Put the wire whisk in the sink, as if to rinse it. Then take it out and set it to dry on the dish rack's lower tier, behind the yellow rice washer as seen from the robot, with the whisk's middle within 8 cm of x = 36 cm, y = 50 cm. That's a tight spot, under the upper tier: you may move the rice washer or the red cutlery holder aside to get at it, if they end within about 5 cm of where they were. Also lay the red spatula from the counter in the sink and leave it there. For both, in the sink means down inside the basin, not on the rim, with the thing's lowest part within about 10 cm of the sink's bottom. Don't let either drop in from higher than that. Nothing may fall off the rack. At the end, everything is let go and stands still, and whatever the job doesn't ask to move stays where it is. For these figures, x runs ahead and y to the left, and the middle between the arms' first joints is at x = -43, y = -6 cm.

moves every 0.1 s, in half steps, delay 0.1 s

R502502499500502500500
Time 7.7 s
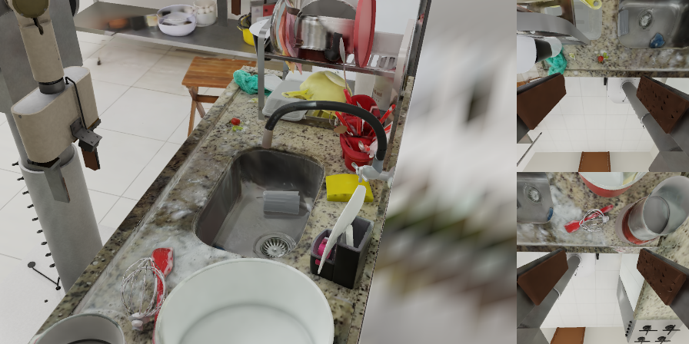C538 R421638421500600497470497405084 L479638597498600500466499406084

R505510496499508498500
R511520494499516498500
R514532493497522499500
R518542492497528499500
R519550489499534496500
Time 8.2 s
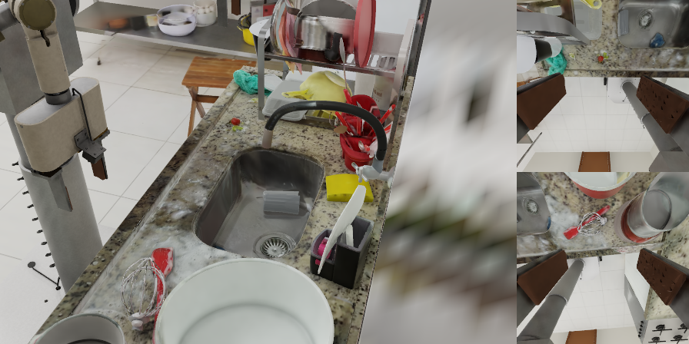C538 R424643419500600496456497410084 L479639597498600500466499406084

R521556486499540496500
R521562486497544497500
R521568486497546497500
R519572487498546494500
R517574488498546494500
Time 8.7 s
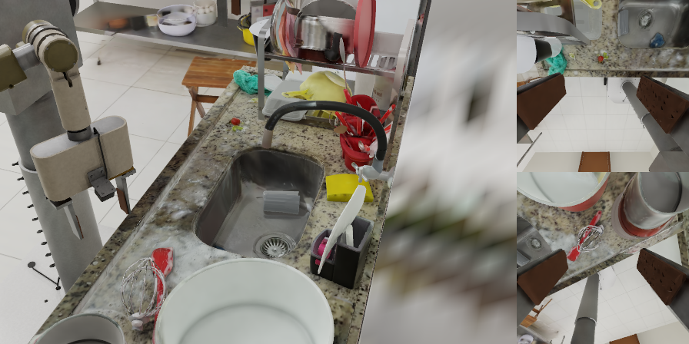C538 R430658416502600494423498436084 L479639597498600500466499406084

R513576489498548494500
R512576492498548494500
R510572492500544494500
R508570493500542494500
R504566494501540496500
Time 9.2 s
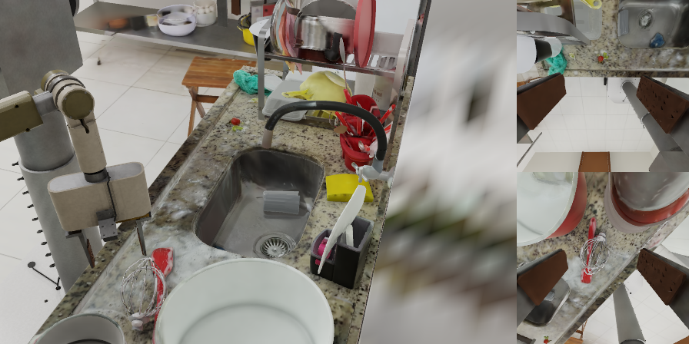C538 R434677414505599491403503476084 L479639597498600500466499406084

R503560497501536496500
R501552497498532494500
R499546498499526496500
R500536500501520497500
R500526500501516497500
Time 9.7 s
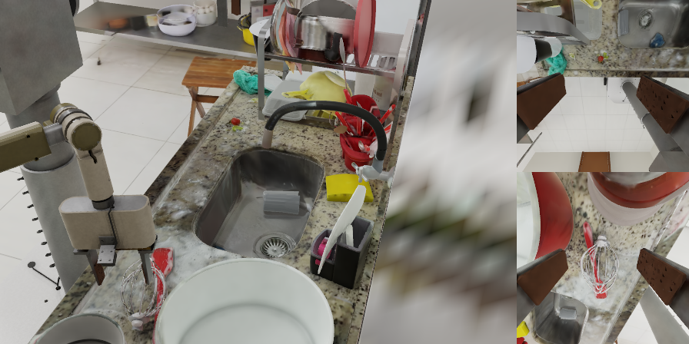C538 R434691413506599489401507507084 L479639597498600500466499406084

R500516500499508498500
R500506500
hold
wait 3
R501510497
R503520497
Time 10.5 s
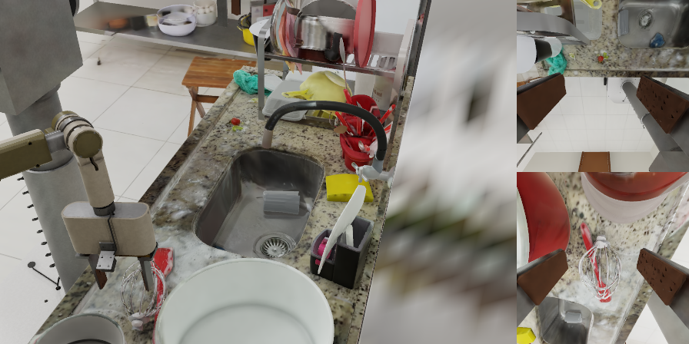C538 R434694413507599489401508513084 L479639597498600500466499406084

R501526497
R501526497499500498500
R501526497
R501528496
R501528496
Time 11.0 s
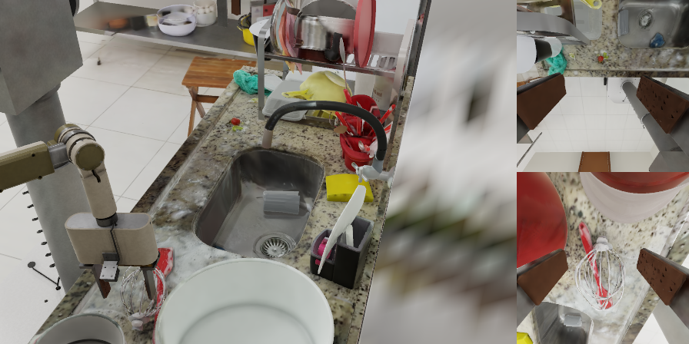C538 R435701412508599489401510513084 L479639597498600500466499406084

R501526497
R501526497500502500494
R501526497501502497495
R501526497
R501526497
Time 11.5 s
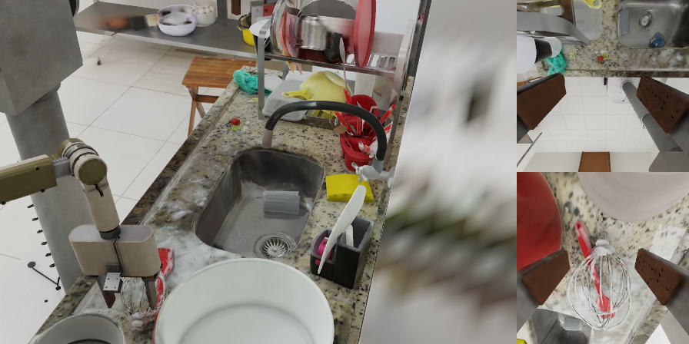C538 R436707412509599489401511514079 L479639597498600500466499406084

R501528497
R501528497
R501526497
R501526497
R501526497499500498495
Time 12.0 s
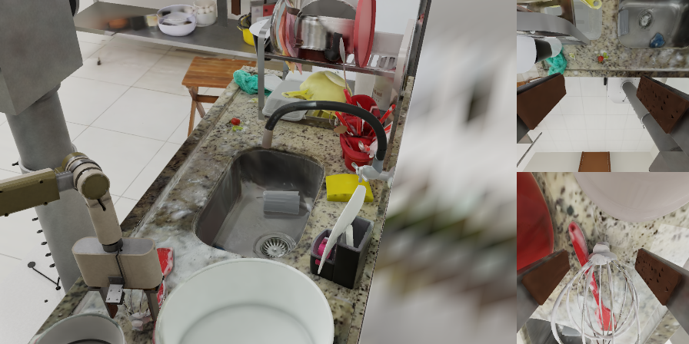C538 R436714410509599489402511515079 L479639597498600500466499406084

R501526497499500498495
R499526498
R501526496
R499516498500500500460
R500506500500500500460
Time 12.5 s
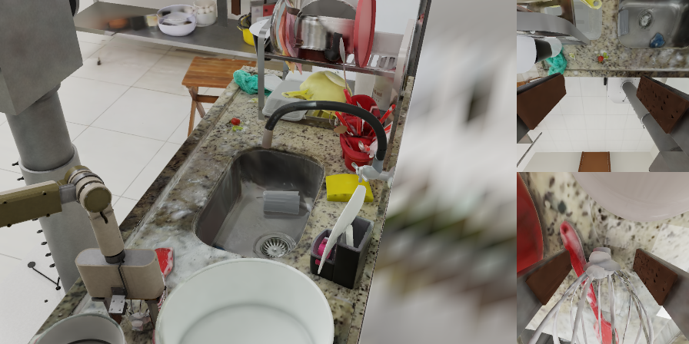C538 R436721410510599489402512515065 L479639597498600500466499406084

R500500500500500500460
R500500500500500500460
R500500500500500500460
R500500500500500500460
R498472511500508500490
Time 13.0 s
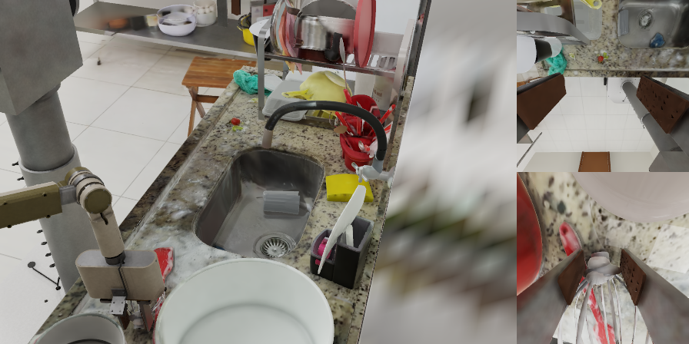C538 R436721409510599488402512514042 L479639597498600500466499406084

R494444525501514502490
R505434539503524501490
R514434546504532499490
R521446548504532499490
R526460546504532501490
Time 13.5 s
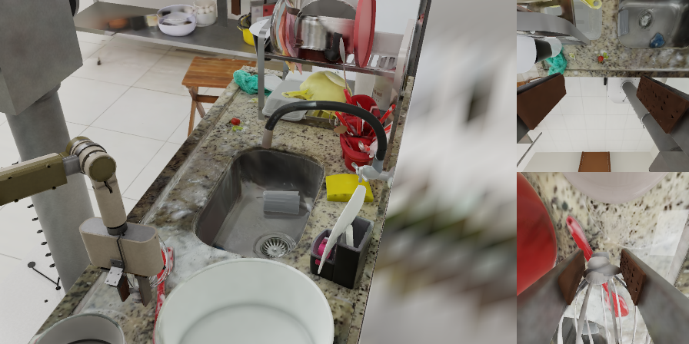C538 R437708418507599489407510536042 L479639597498600500466499406084

R528466545503534503490
R527466548503534503490
R527466548504532501490
R526466546504532501490
R525464547503534501490
